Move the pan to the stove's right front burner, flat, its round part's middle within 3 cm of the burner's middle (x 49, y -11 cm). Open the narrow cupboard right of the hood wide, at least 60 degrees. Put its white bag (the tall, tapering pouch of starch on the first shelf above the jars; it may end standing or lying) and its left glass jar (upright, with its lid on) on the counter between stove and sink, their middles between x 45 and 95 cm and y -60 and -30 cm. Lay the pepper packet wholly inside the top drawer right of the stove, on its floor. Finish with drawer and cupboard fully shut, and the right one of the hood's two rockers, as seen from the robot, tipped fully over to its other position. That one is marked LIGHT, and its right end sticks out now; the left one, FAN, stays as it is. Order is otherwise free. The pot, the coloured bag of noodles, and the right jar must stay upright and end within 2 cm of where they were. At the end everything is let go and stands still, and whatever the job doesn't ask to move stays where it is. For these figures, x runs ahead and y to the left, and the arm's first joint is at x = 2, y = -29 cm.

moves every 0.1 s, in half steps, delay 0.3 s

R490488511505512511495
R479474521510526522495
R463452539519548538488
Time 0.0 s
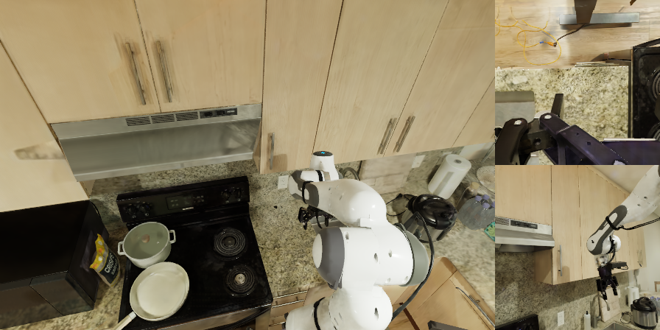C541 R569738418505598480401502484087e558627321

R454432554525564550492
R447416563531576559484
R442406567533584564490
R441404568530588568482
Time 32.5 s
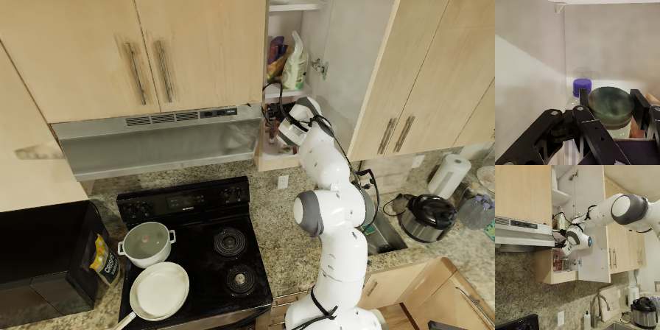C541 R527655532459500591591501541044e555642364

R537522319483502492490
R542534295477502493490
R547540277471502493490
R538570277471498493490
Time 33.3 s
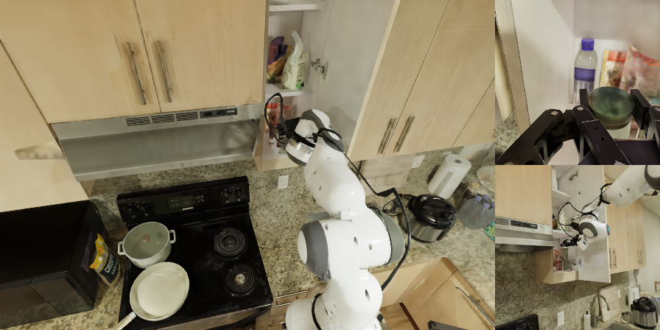C541 R536659494464517592593497537044e551628327

R470678380492484501490
R470672389496484502490
R470664393499484503490
R476662401502486504490
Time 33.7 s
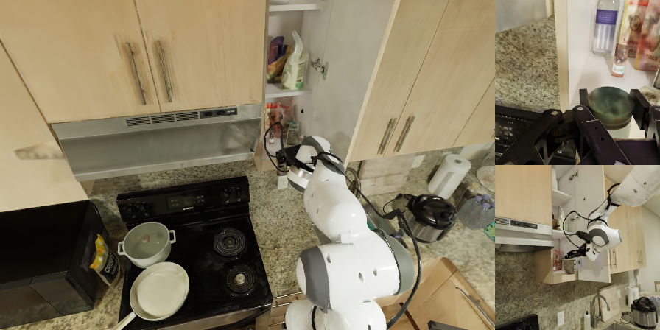C541 R533683474460527587591499542044e548627314

R480664412502486504490
R491672432502488504490
R504678450504490505490
R520684471505492506490
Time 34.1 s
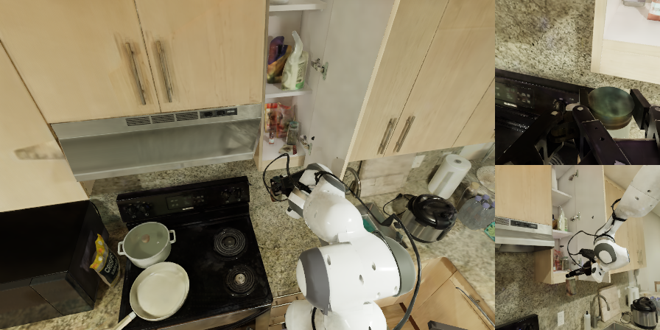C541 R527710461453530583587499549044e549627314

R531688486506494508490
R536692497506496508490
R537694503508496507490
R534696513508498507490
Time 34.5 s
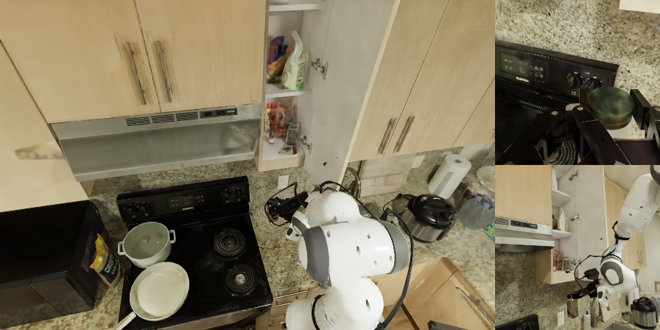C541 R526736453447530579583499556044e552628328

R531696521506496508490
R530696528505496506490
R528696533505494506490
R528692542502494505490
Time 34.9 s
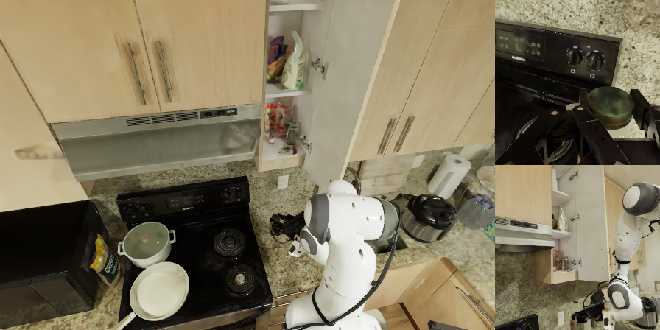C541 R530764453445526579582499558044e561638356

R526690548502496505490
R526686552502496505490
R524682553504496505490
R520664546504494505490
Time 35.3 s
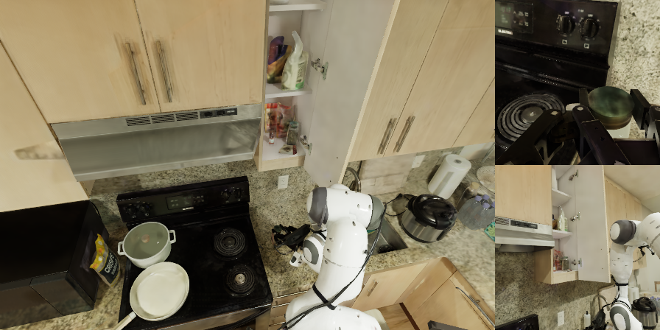C541 R535793459444525579581499558044e570660380

R517648538502494505490
R509612525502494505490
R504582514502494505490
R500556504502494505490
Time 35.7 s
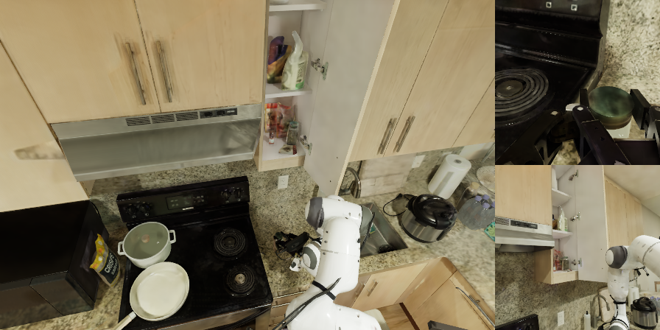C541 R539820467444525579582499558044e574685392

R497540499501494506490
R498532495501494506490
R496530491501494506490
R496530486500494504490
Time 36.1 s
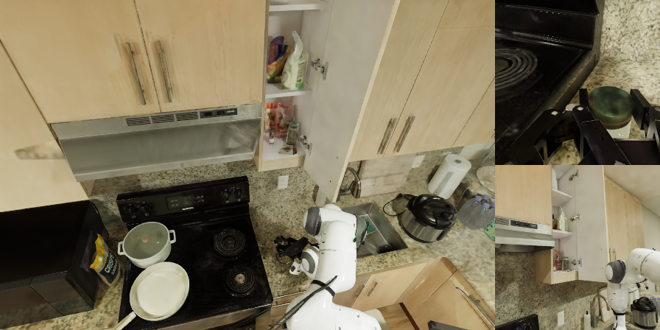C541 R541834471445524580582498557044e575701395

R495530485498494505490
R494520483498494505490
R493508484498494505490
R494504481498494505490
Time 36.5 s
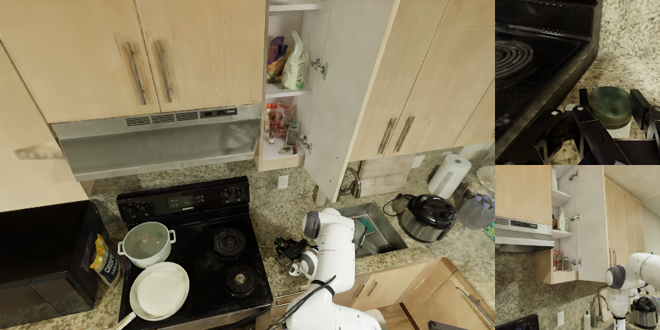C541 R541840473445524580582498557044e575707396

R495504478497494503490
R494504476495494504490
R493504475495494504490
R494504476495494504490
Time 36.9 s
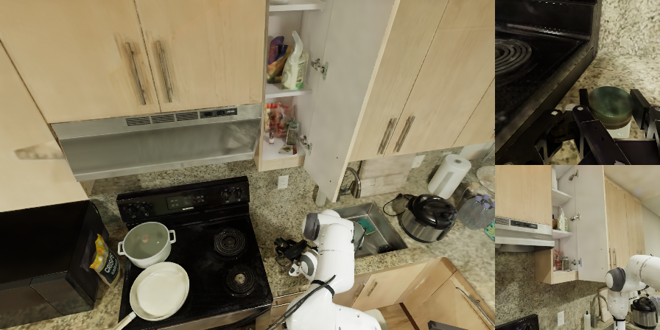C541 R541841473445523580582498557044e575709396

R495504480495496504490
R496504482495496504490
R497504484
R498502486
